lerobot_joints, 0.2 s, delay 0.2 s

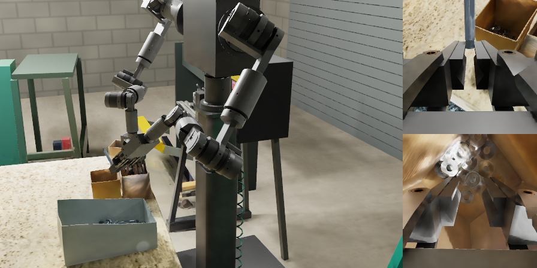R joints 130 -98 -129 -69 24 98 22, 367 -79 54, -1 0 -100, 60 -80 0, 24. L joints 55 66 -6 -112 7 59 -52, 473 80 202, 47 -55 -69, -86 -48 -19, 8. Torso joints 212. Base. Camera 758 1610 889, -35 -87 -34, -93 37 0
{"right_j1.pos": 130.3, "right_j2.pos": -97.6, "right_j3.pos": -128.6, "right_j4.pos": -68.7, "right_j5.pos": 24.5, "right_j6.pos": 97.9, "right_j7.pos": 22.3, "right_grip.pos": 32, "left_j1.pos": 55.3, "left_j2.pos": 65.6, "left_j3.pos": -5.5, "left_j4.pos": -112.5, "left_j5.pos": 7.2, "left_j6.pos": 59.2, "left_j7.pos": -52.1, "left_grip.pos": 11, "t1.pos": 212.4, "forward.pos": 0.0, "left.pos": 0.0, "turn_left.pos": 0.0}

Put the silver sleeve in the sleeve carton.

{"right_j1.pos": 132.7, "right_j2.pos": -97.0, "right_j3.pos": -125.2, "right_j4.pos": -78.0, "right_j5.pos": 26.5, "right_j6.pos": 108.4, "right_j7.pos": 23.9, "right_grip.pos": 31, "left_j1.pos": 55.3, "left_j2.pos": 65.6, "left_j3.pos": -5.5, "left_j4.pos": -112.5, "left_j5.pos": 7.2, "left_j6.pos": 59.2, "left_j7.pos": -52.1, "left_grip.pos": 0, "t1.pos": 212.4, "forward.pos": 0.0, "left.pos": 0.0, "turn_left.pos": 0.0}
